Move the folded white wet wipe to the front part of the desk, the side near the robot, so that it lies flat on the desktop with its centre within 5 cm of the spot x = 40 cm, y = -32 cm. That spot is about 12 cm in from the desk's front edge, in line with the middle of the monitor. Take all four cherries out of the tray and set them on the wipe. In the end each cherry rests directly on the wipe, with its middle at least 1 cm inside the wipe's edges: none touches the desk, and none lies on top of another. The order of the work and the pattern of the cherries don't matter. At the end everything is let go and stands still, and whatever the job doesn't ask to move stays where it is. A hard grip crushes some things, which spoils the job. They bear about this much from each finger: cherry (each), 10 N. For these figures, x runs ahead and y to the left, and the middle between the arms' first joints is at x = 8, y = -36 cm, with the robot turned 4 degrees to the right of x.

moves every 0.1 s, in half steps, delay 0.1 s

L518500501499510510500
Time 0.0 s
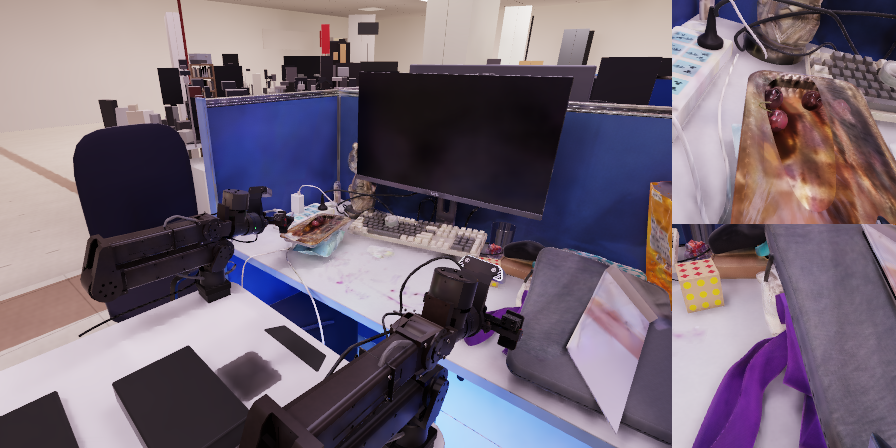C523 R570605400567527569572500431088 L459607512556522580583479448088

L537500503496520521500
L551490506499526527500
L555482507503528525500
L555484507504530527500
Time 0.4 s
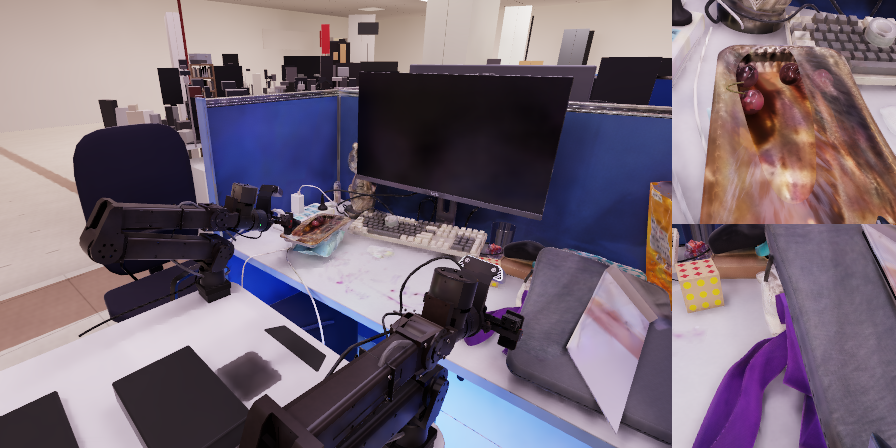C523 R570605400567527569572500431088 L466608513561535571578488439088

L555488504503530528500
L555490504500530528500
L555492504499530530500
L554496503497530531500
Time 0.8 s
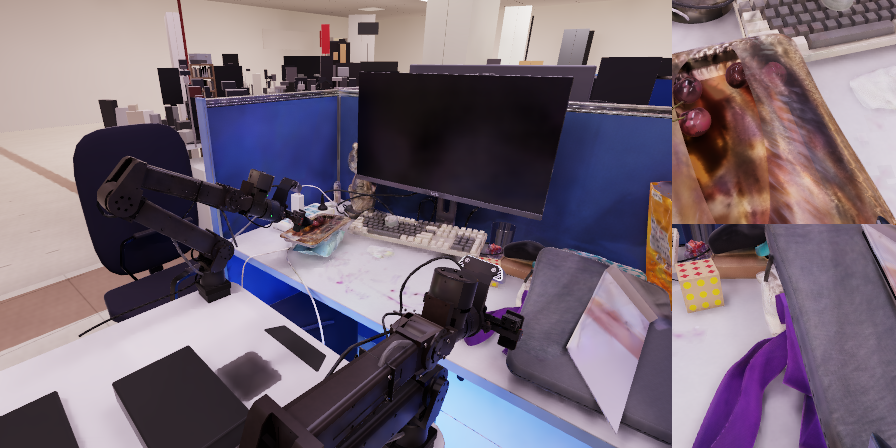C523 R570605400567527569572500431088 L476607514565547559567500426088

L549500501499530533500
L549502501499530533500
L549502501497530531500
L549502501496530533500
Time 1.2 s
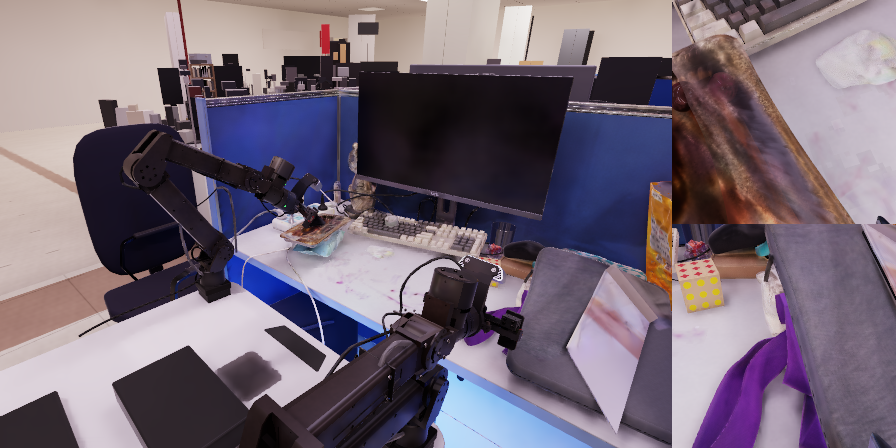C523 R570605400567527569572500431088 L486607515564562546551510414088

L548502500496532533500
L547506499496532533500
L545510497496532533500
L545512497496530533500
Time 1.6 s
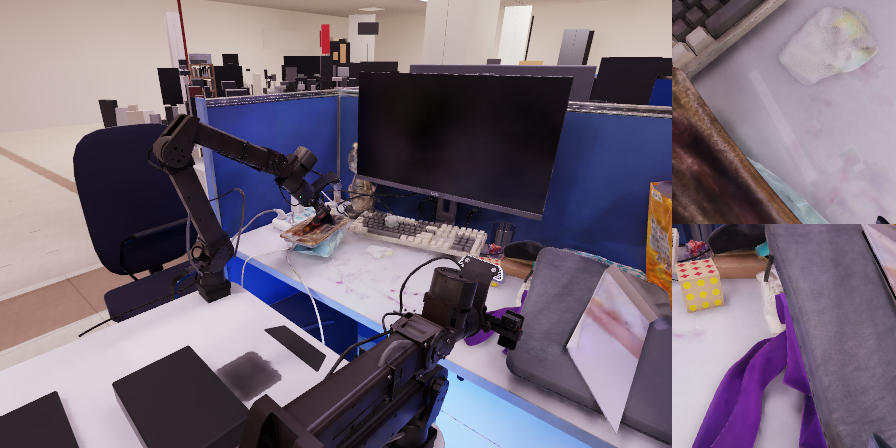C523 R570605400567527569572500431088 L496607516558575532531516406088

L544512499496530533500
L542516500494530534500
L541520499496530535500
L538524499496530535500
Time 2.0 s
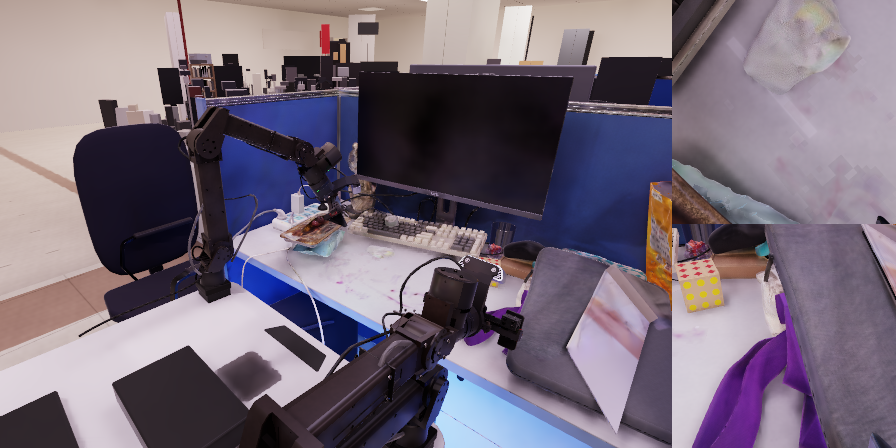C523 R570605400567527569572500431088 L506609516547586520509517402088

L535524499496530535500
L533526499496530535500
L531530497496530535500
L528534497496530535500
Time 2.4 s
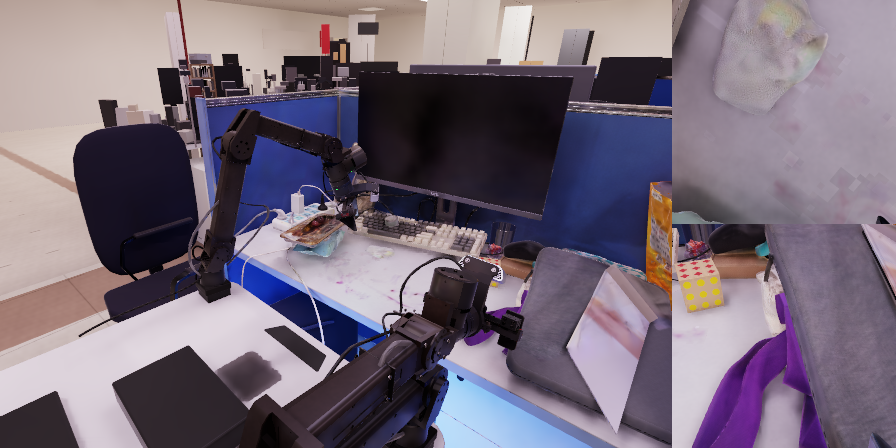C523 R570605400567527569572500431088 L516613517531595510488514402088

L524534499494530534500
L510522496496520524500
L504520496496518521500
L510516499497518520500
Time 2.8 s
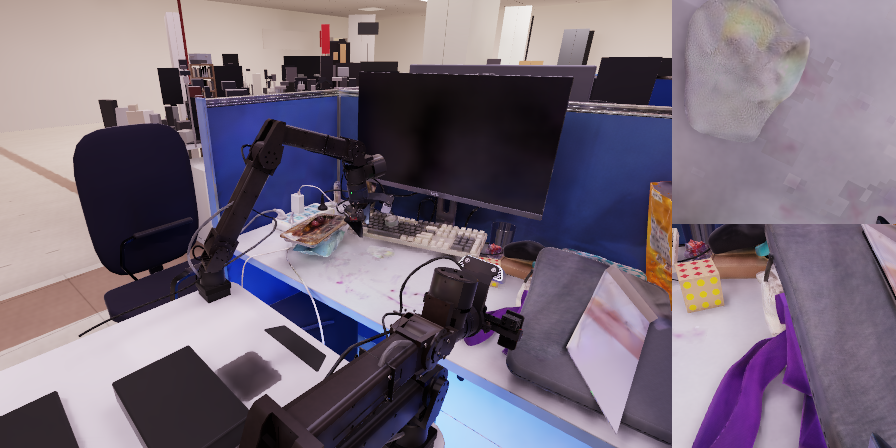C523 R570605400567527569572500431088 L521618517516599504471509405088

L510522496497518520500
L501518493497514517500
L499512496499510516500
L500510497497510514500
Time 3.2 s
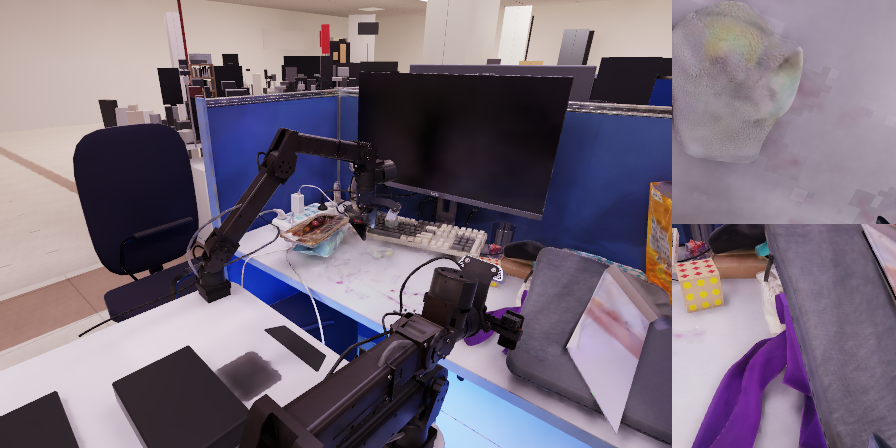C523 R570605400567527569572500431088 L524622517507600502462505408088

L500512497497510514500
L499514496497510514500
L499512496497510514500
L496508496497508511500
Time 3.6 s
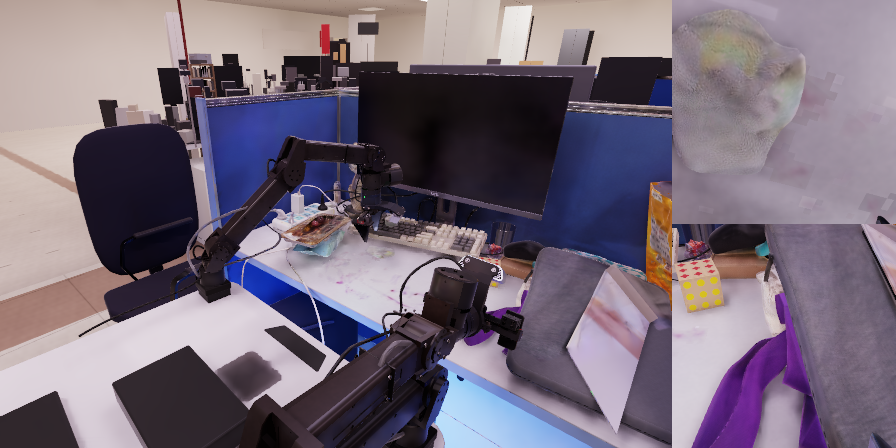C523 R570605400567527569572500431088 L526624518501600501457501410088

L492504494497506508500
L492502494500502506500
L493500496
L494500497
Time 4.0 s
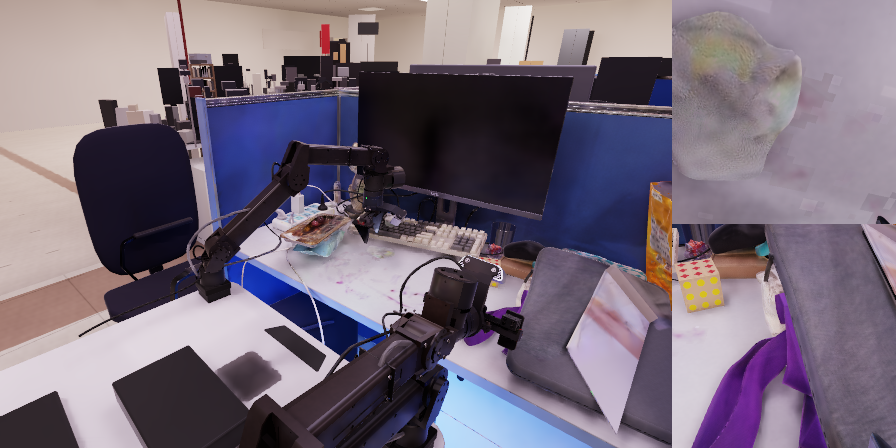C523 R570605400567527569572500431088 L526625518498600500455500411088

L494498497
L494498497
L494498497
L496498499
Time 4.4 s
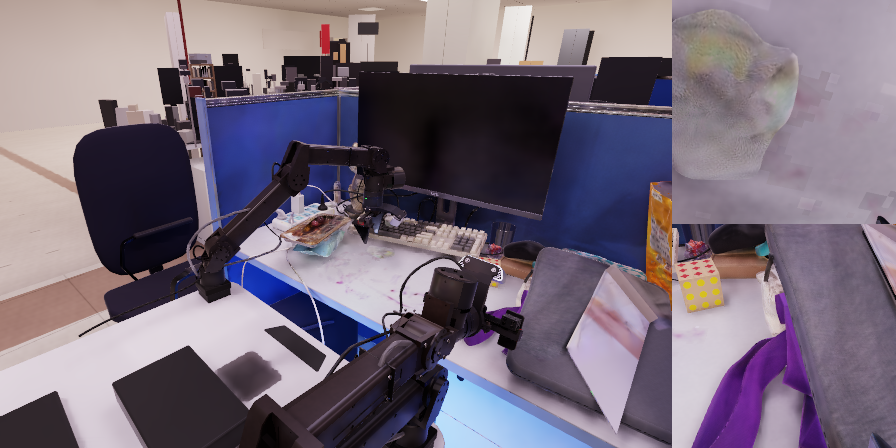C523 R570605400567527569572500431088 L526625517498600501455499411088

hold
hold
hold
hold
L507512516500502500482
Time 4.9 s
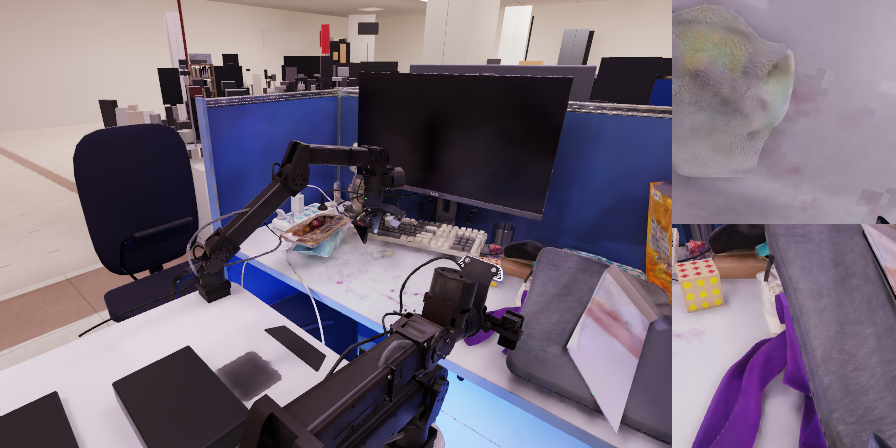C523 R570605400567527569572500431088 L525625517497600500454499411088

L514526531500504500482
L514554537499506501490
L511570534497506503500
L509550523
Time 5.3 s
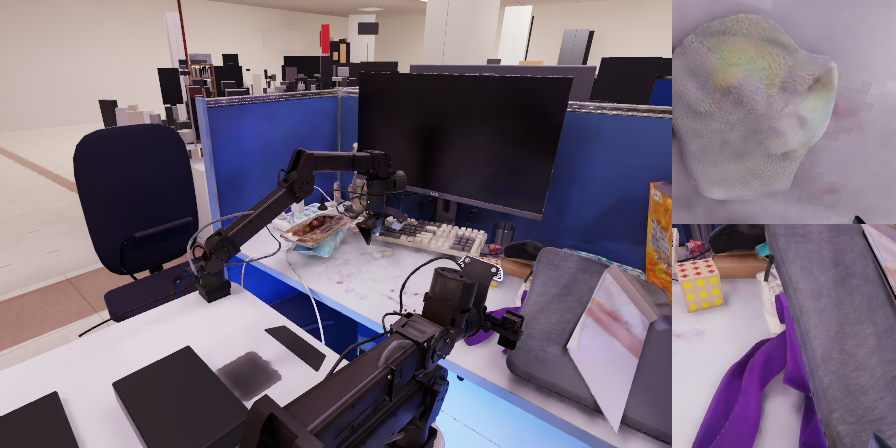C523 R570605400567527569572500431088 L528631522497600501453499412071

L507536507
L506532500
L504522501500502497476
L507504501500502497476
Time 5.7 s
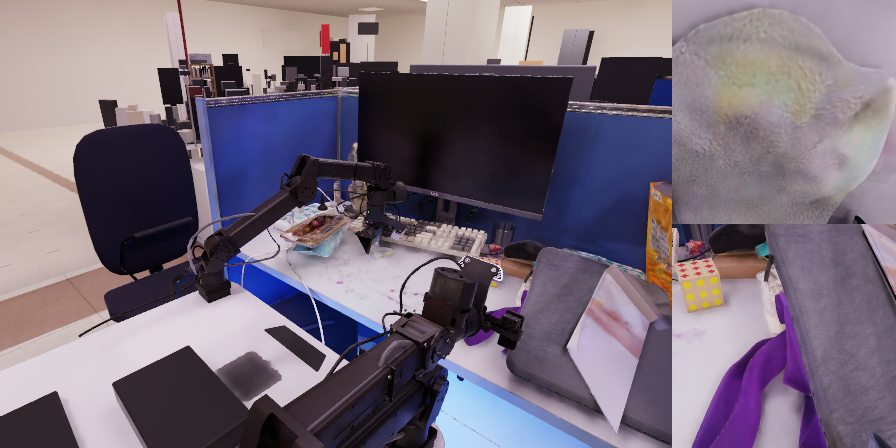C523 R570605400567527569572500431088 L528638524496600500452498412066

L503504497499502499487
L500504497497502500490
L500504497497502500490
L500504497497500500490
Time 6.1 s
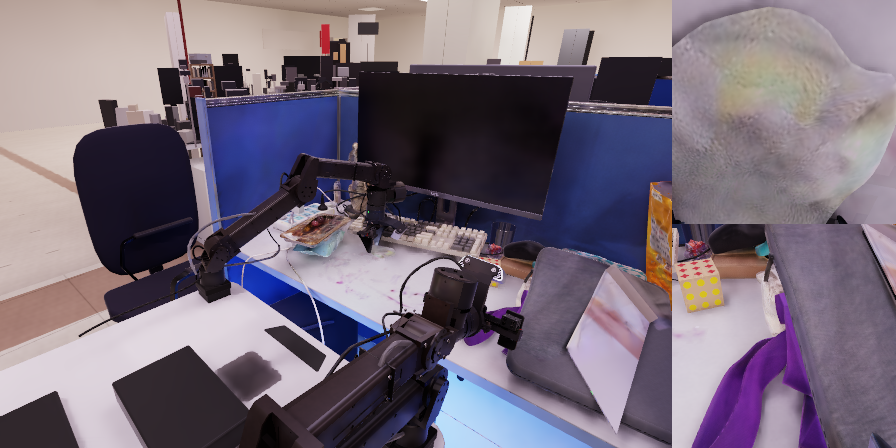C523 R570605400567527569572500431088 L529638525497600501451499413057

L501492499
L500476500
L493454484
L489440469
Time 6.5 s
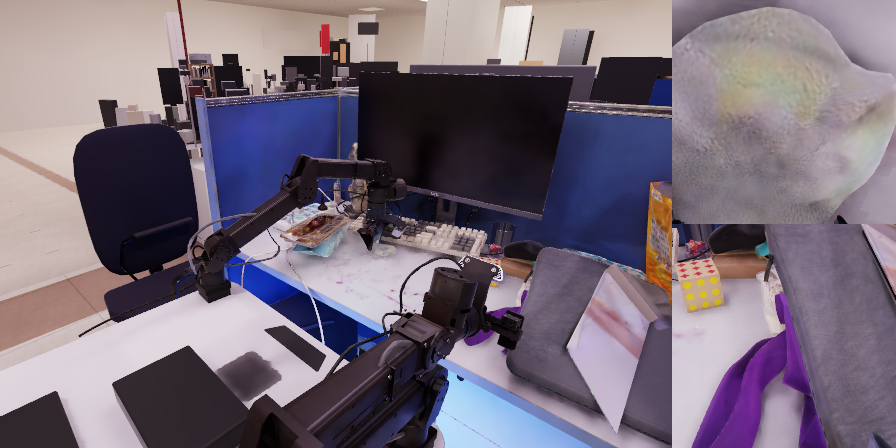C523 R570605400567527569572500431088 L529636524497600500451499413057

L493454473
L499474487
L497496500
L496498501
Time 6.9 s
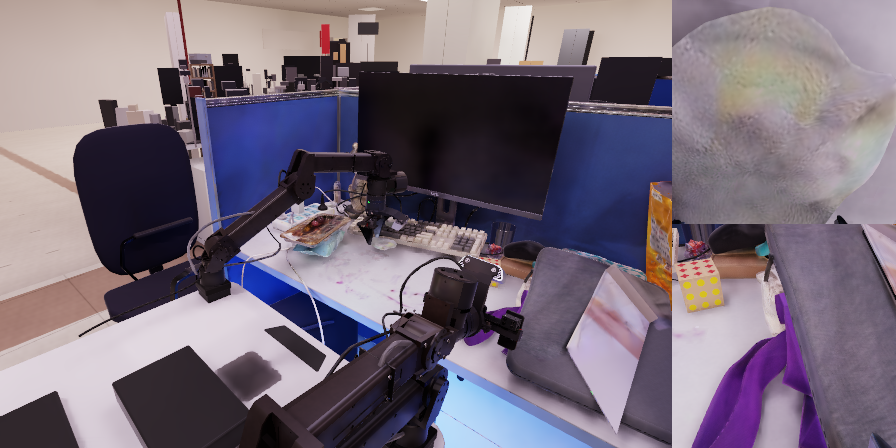C523 R570605400567527569572500431088 L528629520497600500450498413057

L497498503
hold
L500496503
L501496501
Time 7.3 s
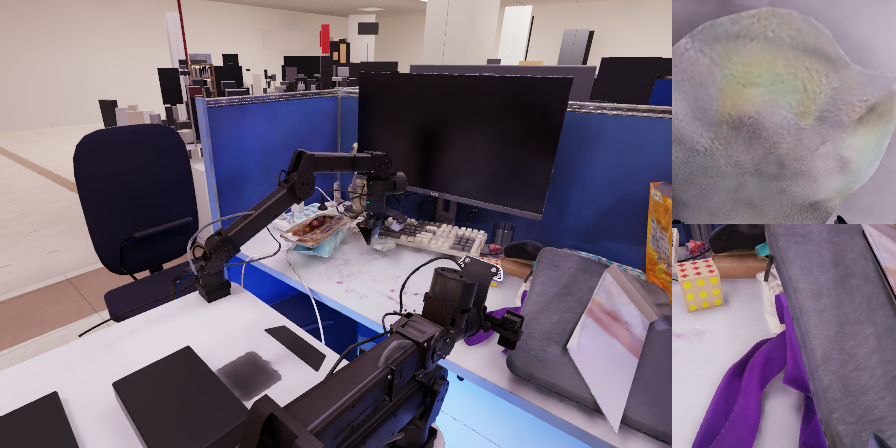C523 R570605400567527569572500431088 L528630521496600499451498413057

L501496501
hold
hold
hold
L493498476
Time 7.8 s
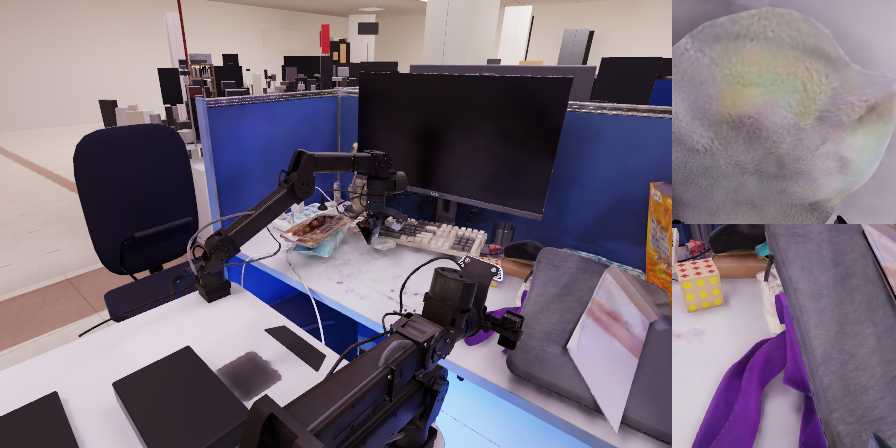C523 R570605400567527569572500431088 L528629521496600500451498413057

L486498452
L487498434503502497492
L489500429
L489502435
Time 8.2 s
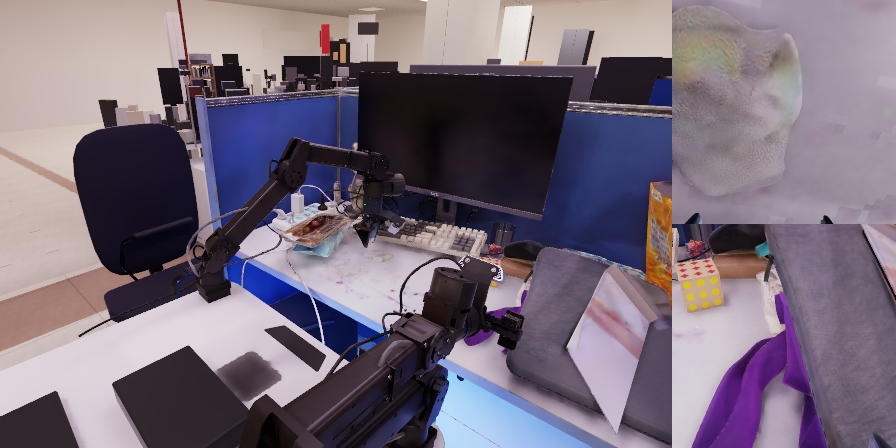C523 R570605400567527569572500431088 L524628511496600499450497413047

L500500500500500500500
L500500500
L492506497
L491508486
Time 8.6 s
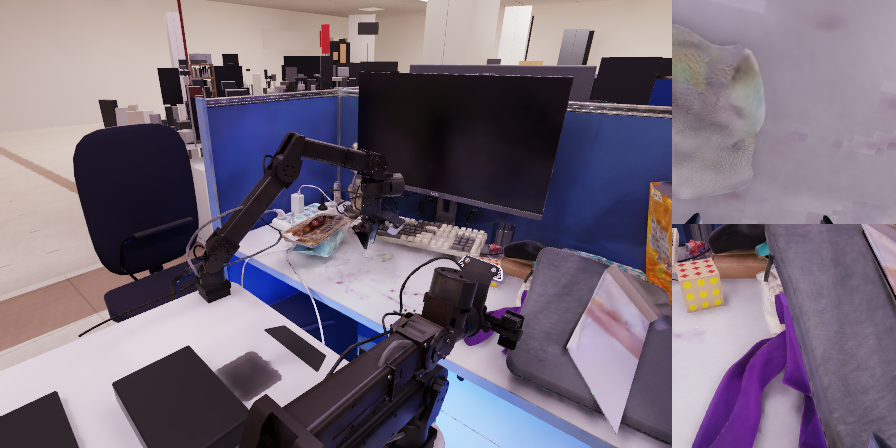C523 R570605400567527569572500431088 L523628507497600500451498413047

L503502494
hold
L500504500
L501504499
L524510510501488499536
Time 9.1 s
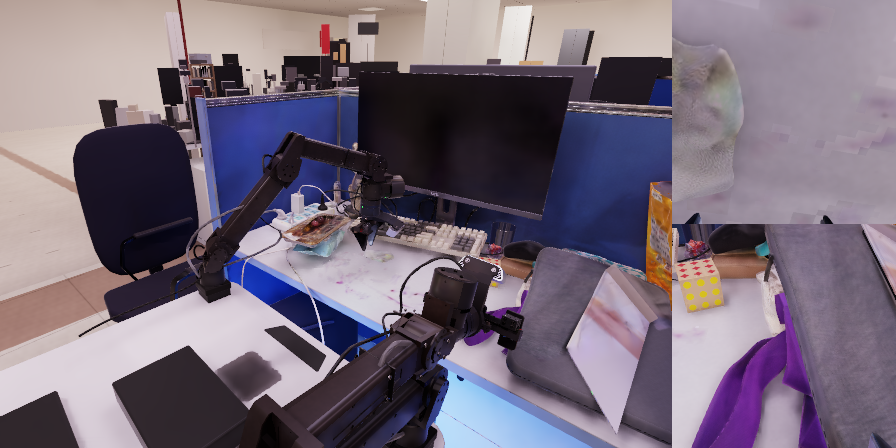C523 R570605400567527569572500431088 L523628506496600500450498413047

L545516523501476499536
L555536527500470500523
L548550525497468503505
L531540517497476503500
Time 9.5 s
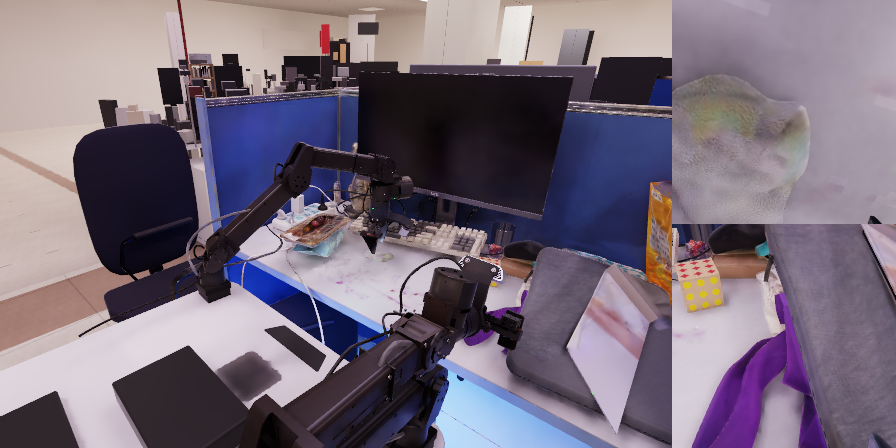C523 R570605400567527569572500431088 L532631510499600501463500407082

L510538504497488503500
L500542497
L500534497500498500480
L503514500501500499480
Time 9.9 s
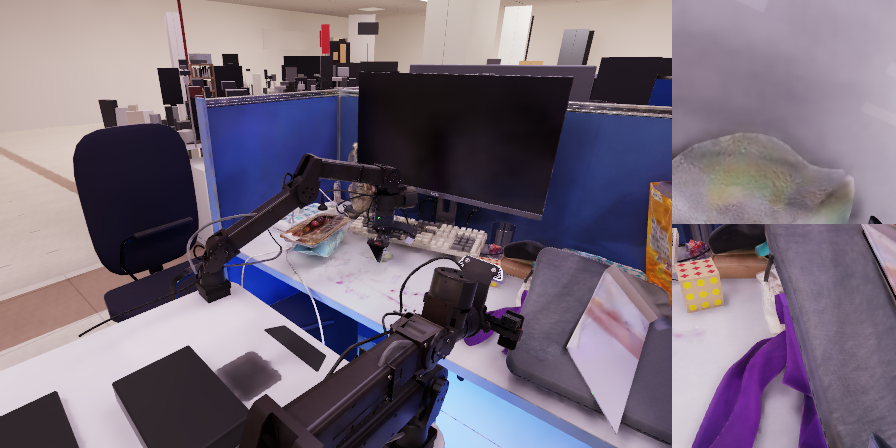C523 R570605400567527569572500431088 L534638512497600500470499405078

L501508496497500500488
L500508497499500501490
L500508497499500501490
L500508497499500501490
L500492497
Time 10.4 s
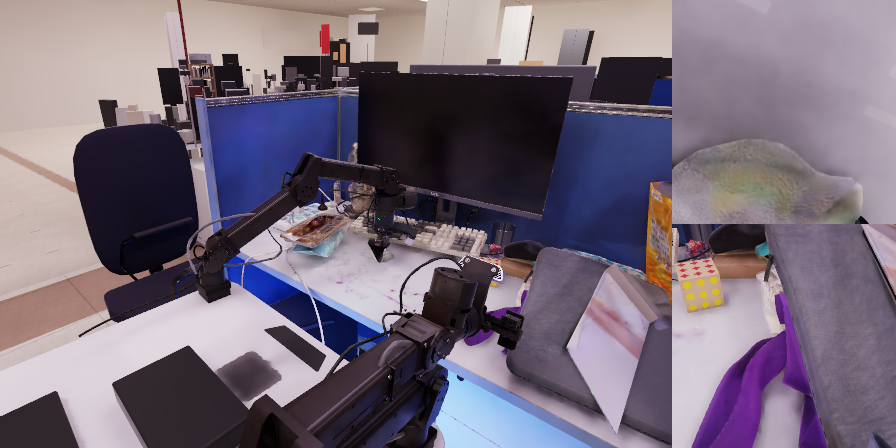C523 R570605400567527569572500431088 L534639512498600501470500404073

L500478497
L494454483
L489438469
L490452473
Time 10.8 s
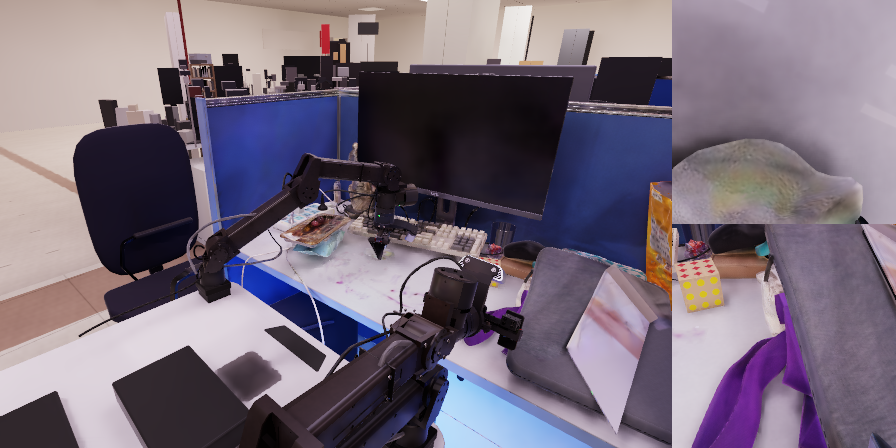C523 R570605400567527569572500431088 L534635511497600500471499404073

L496472487
L496492501
L497494503
L497494503
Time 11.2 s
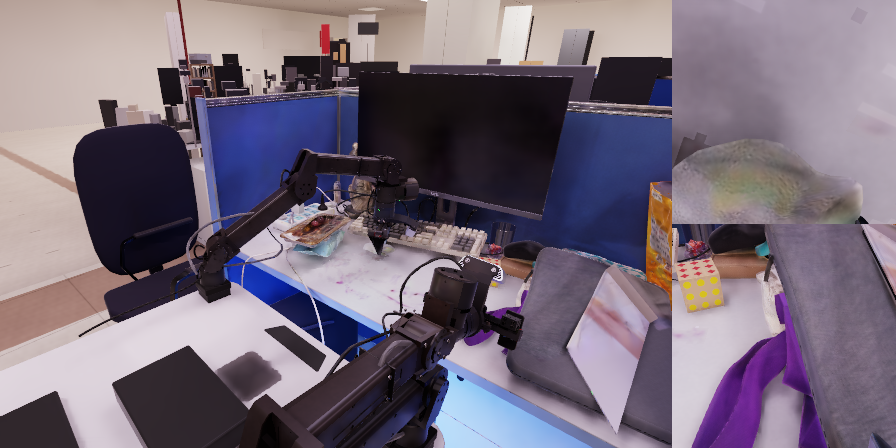C523 R570605400567527569572500431088 L533630508497600500470499405073

L497496503
L499496501
L499496501
L499496501
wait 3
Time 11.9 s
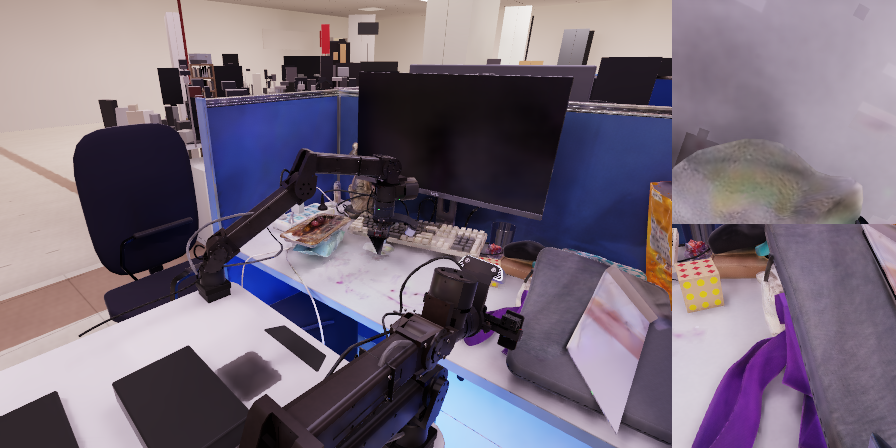C523 R570605400567527569572500431088 L533630508497600500470499404073

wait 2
L491500475
L486498449
L489494429
L490496425
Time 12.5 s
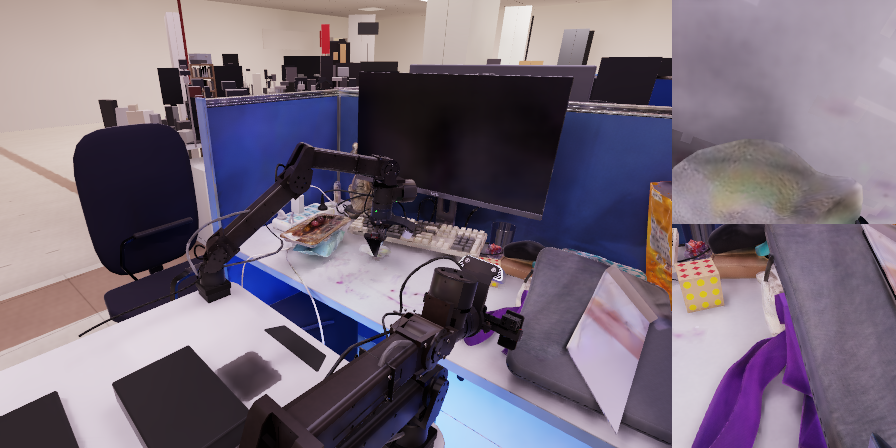C523 R570605400567527569572500431088 L530629502495600500470498405073

L487498431
L486502432
L486504429
L489504435
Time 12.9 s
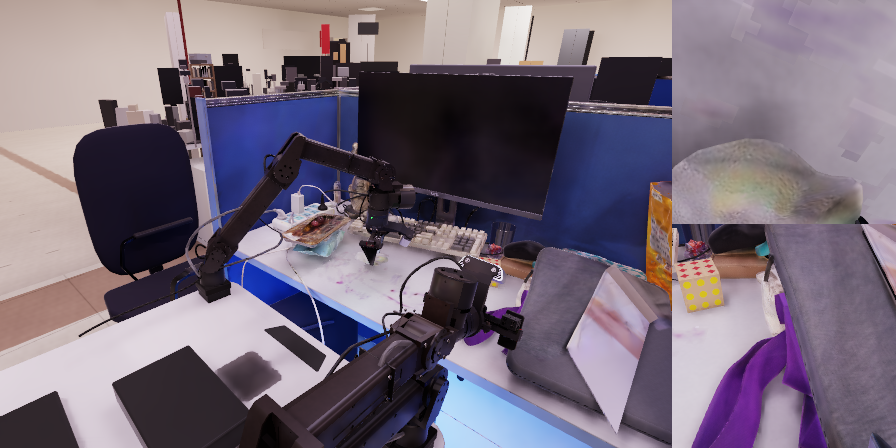C523 R570605400567527569572500431088 L526629488496600500470499405073

L491514446
L493522459
L494522466
L497518472
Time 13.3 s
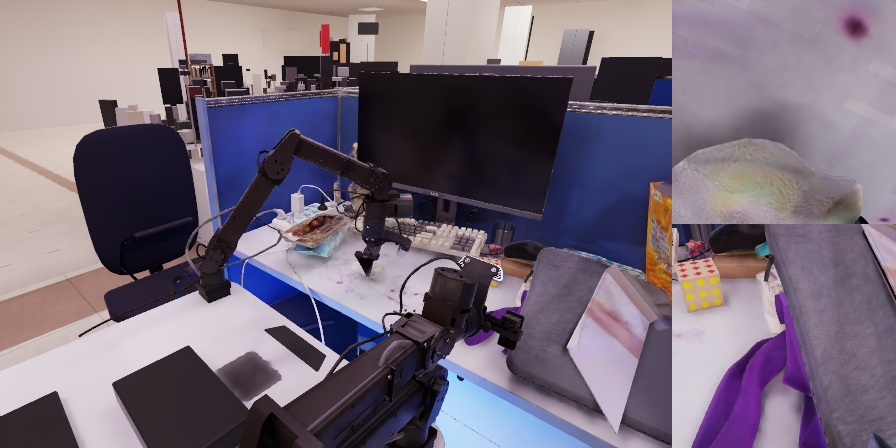C523 R570605400567527569572500431088 L523631478496600500470499405073

L500514477
L501510487
L503510494
L503514497
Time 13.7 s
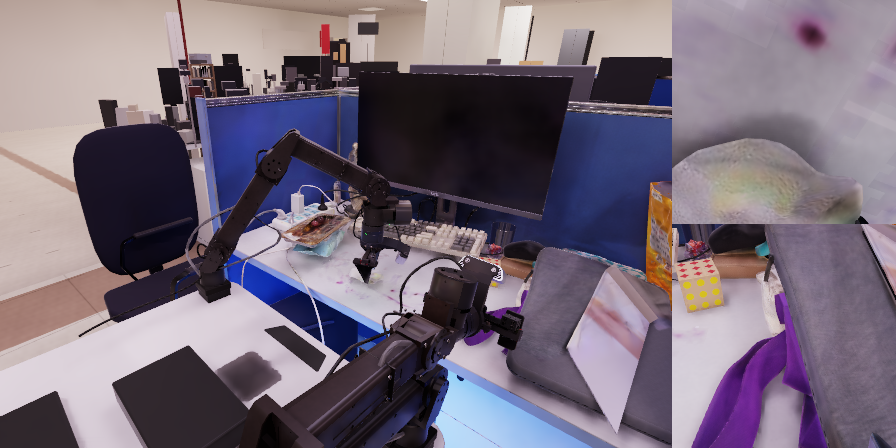C523 R570605400567527569572500431088 L522634474497600500470499405073

L503518497
L504518496
L504520496
L501520496
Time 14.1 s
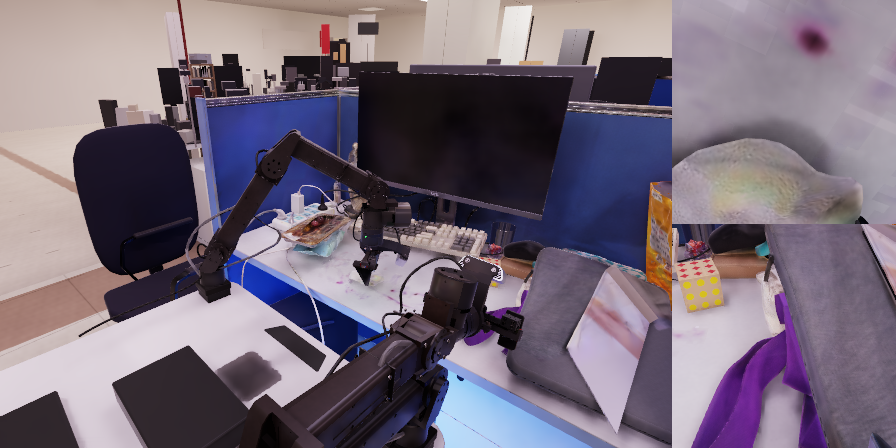C523 R570605400567527569572500431088 L522635474498600500471500404073

L500516497501500501514
L501512496500500500514
L501510496500500500510
L501508499
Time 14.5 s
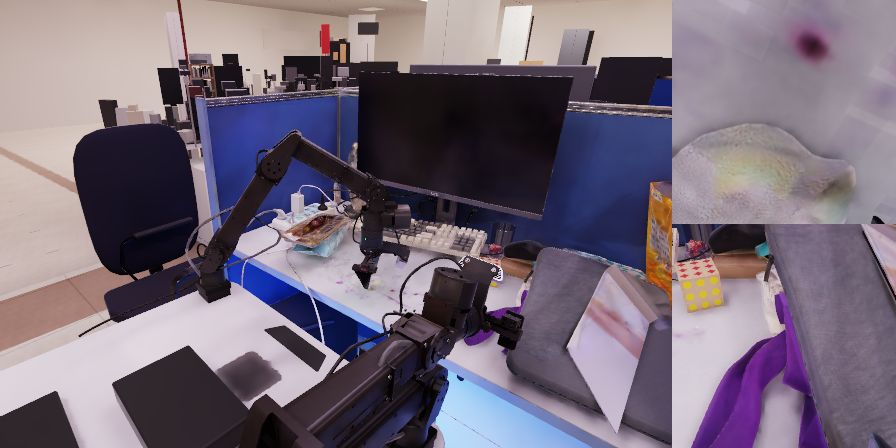C523 R570605400567527569572500431088 L522637474498600501471500404085

L501506499
L501506499
L501506499
L500506497
hold
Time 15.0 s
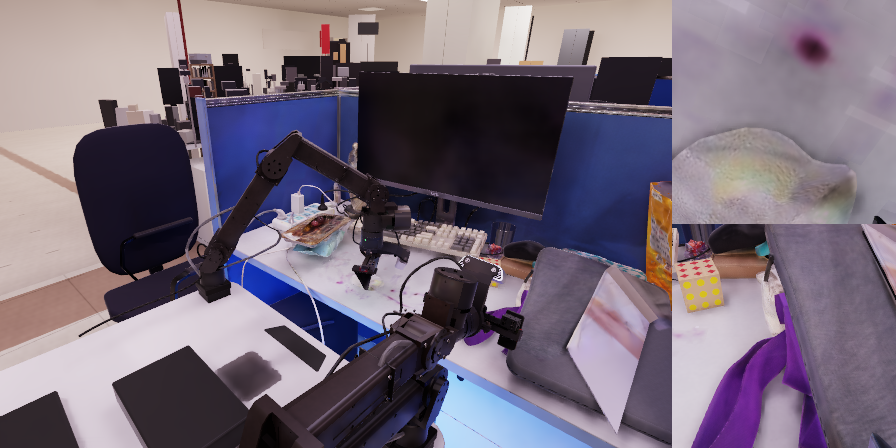C523 R570605400567527569572500431088 L522637474498600501471500404086

hold
hold
L500474500
L500446500
L497414506501486496500
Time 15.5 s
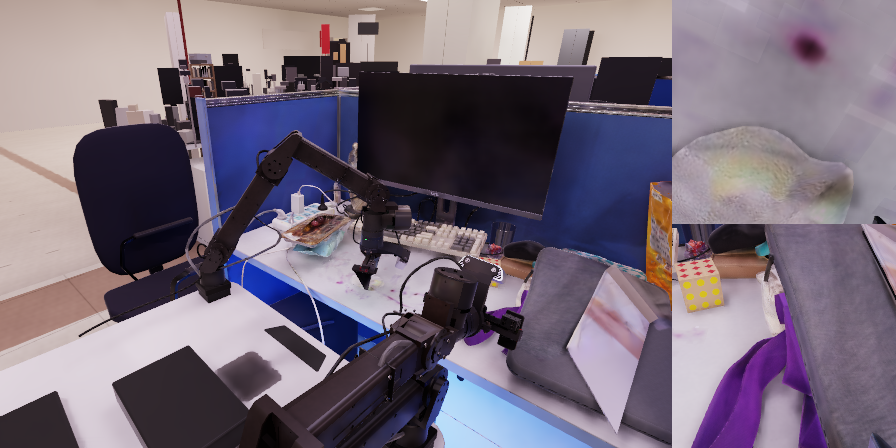C523 R570605400567527569572500431088 L522636474497600501471500404086

L493396510503474489500
L483394523504464487500
L477402534504460487500
L466416551506460486460
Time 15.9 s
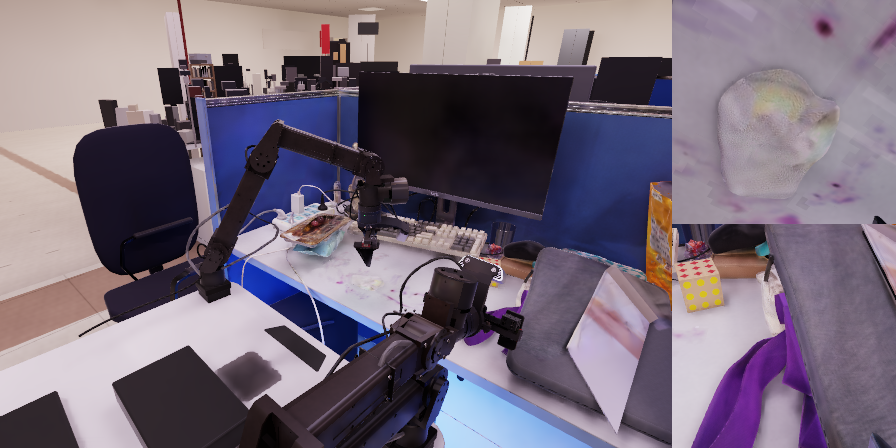C523 R570605400567527569572500431088 L521618476504600502486503401086

L459426564504460484460
L456444567504464487464
L458460565504466487483
L469474548504476490494
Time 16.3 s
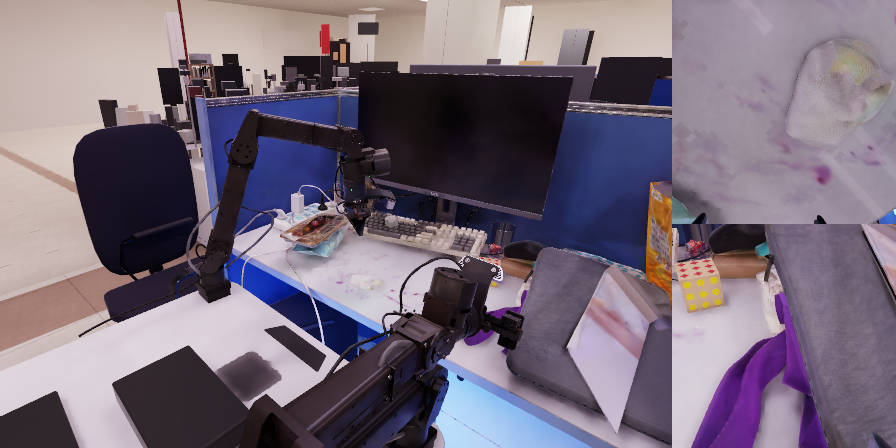C523 R570605400567527569572500431088 L514605487512599507511506401040

L472476551504476490500
L468478558504474487500
L473482547504480490500
L475484548504478490500
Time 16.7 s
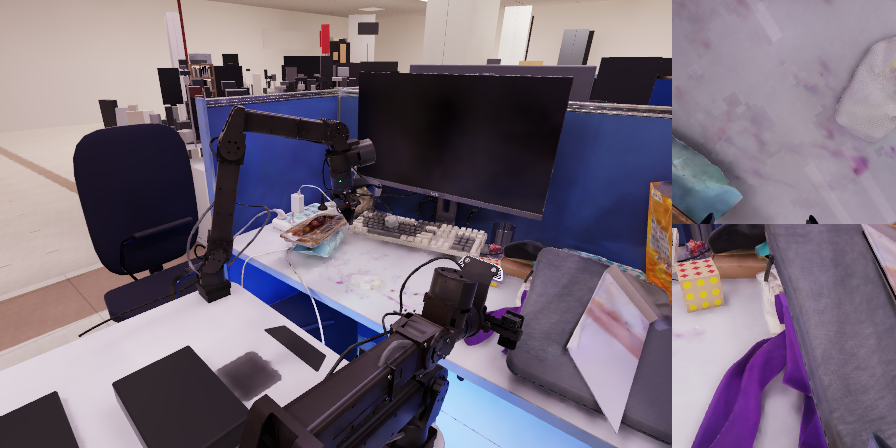C523 R570605400567527569572500431088 L507602497515598511527507404037

L469488554504476487500
L476490544503480489500
L479490544503482489500
L473492550503478489500
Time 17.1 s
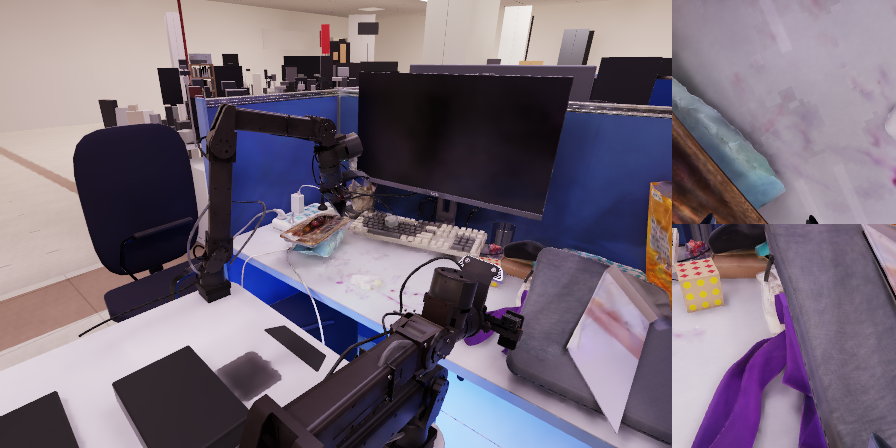C523 R570605400567527569572500431088 L502601505519597515540507409037

L462492567504472487500
L463492565506472486500
L466494562504472484500
L469494559504474484500
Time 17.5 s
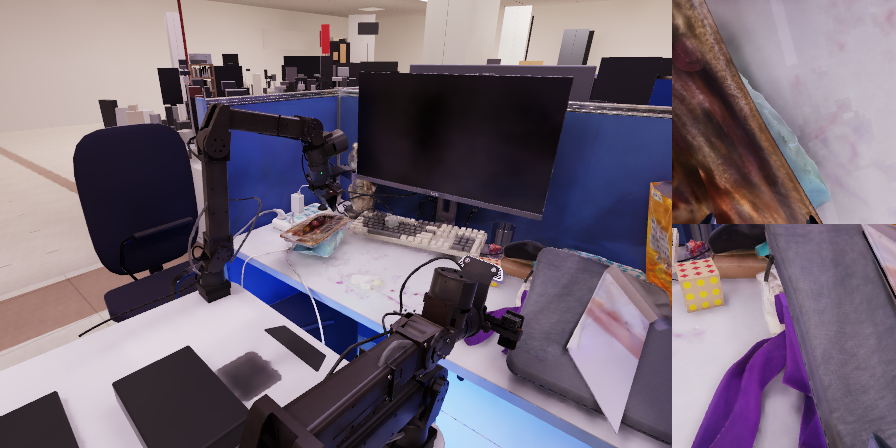C523 R570605400567527569572500431088 L494601517521596521556506417037

L482494541504484490500
L486494534504486490500
L484494533504486490500
L482492535503486492500
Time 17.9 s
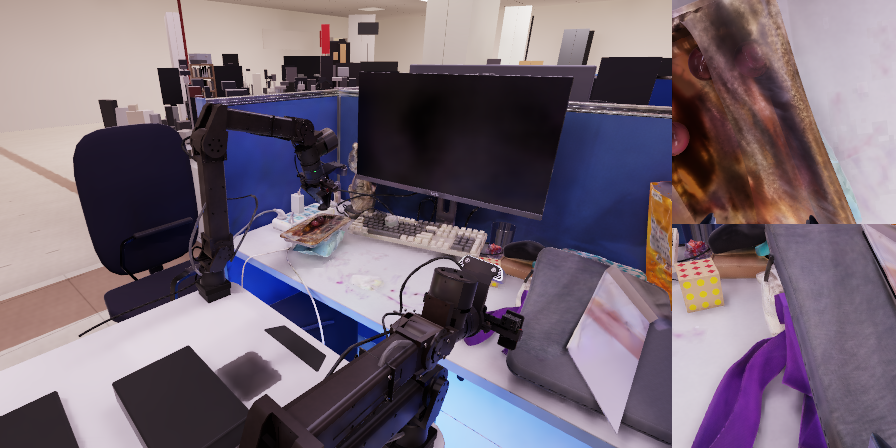C523 R570605400567527569572500431088 L489601524524594524565503424037

L487492530504488493500
L493494518503494494500
L496494516503494494500
L496494516503494494500
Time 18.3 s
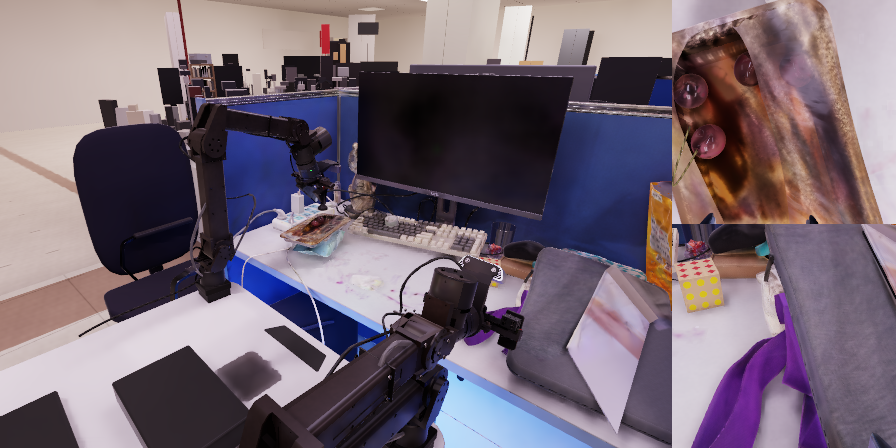C523 R570605400567527569572500431088 L486601529524593527571503429037

L494492517503494494500
L494492517503494494500
L493492516503494494500
L494494514503494494500
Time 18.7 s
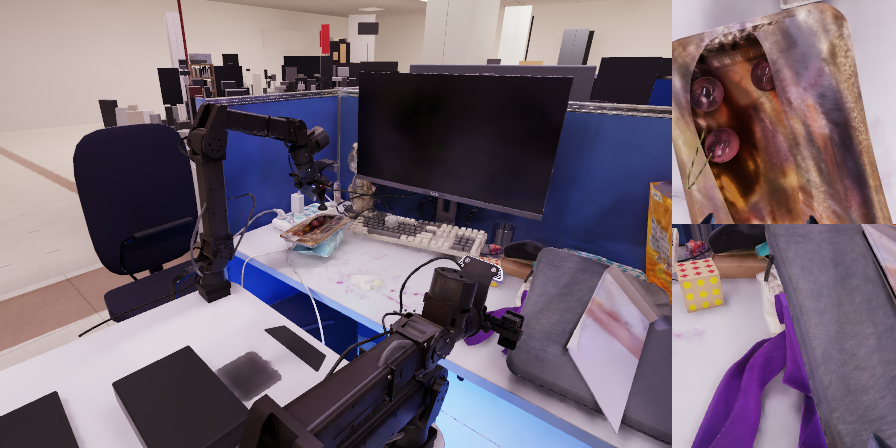C523 R570605400567527569572500431088 L485601531524593528573502432037

L499494510503496494500
L501494507
L501492504
L503492503
